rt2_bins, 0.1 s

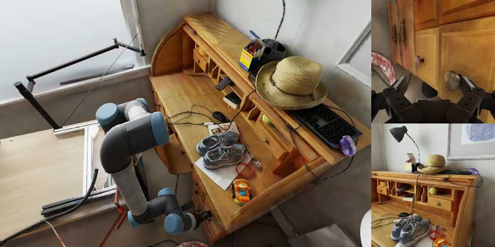R 292 -585 52, 58 0 -82, 82 0 58, 85. Camera 113 -748 1139, 25 58 -78, 92 -40 0

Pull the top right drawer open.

0 126 128 127 128 128 128 0
